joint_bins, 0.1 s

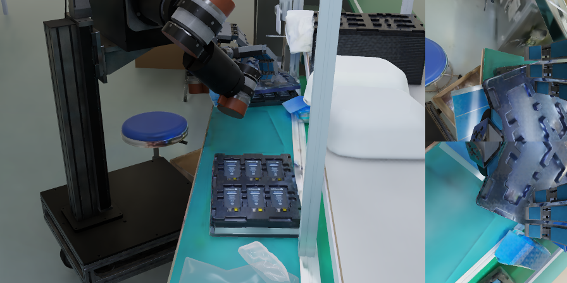R joints 136 -97 -18 80 -36 -93 -93, 470 -119 97, 2 -25 -97, -90 42 -13, 69, tips -99 -48 145, -125 -149 145, -85 -147 140, -58 -163 136. L joints -130 -80 -13 97 37 -51 119, 525 118 95, 13 21 -97, 99 0 13, 69, tips -103 53 142, -124 154 144, -83 149 140, -51 155 133. Torso joints 510. Base. Camera -666 -1701 872, 46 75 -47, 85 -53 0

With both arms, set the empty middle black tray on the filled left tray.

128 128 128 128 128 128 128 120 128 128 128 128 128 128 128 128 128 128 128 128 128 128 128 128 128 128 128 118 128 128 128 128 128 128 128 128 128 128 128 128 128 130 129 129
